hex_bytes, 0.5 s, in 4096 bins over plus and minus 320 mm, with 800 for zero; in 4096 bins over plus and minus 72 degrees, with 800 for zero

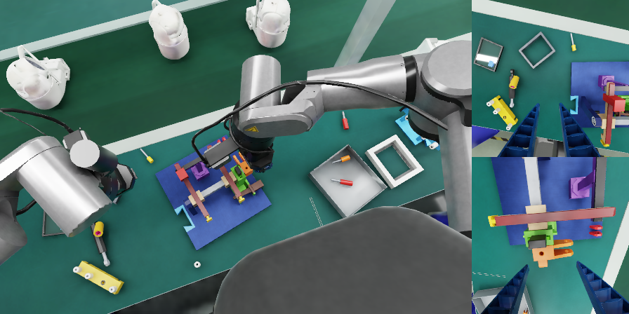R 35 734 259, -3 100 -2, -50 0 86, 67. L -254 665 158, -13 97 22, 85 0 53, 28. Camera 878, 0 94 33, 100 0 0

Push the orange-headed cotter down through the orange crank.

5D677E7FE7FF8868A5565800800800800800800BAE
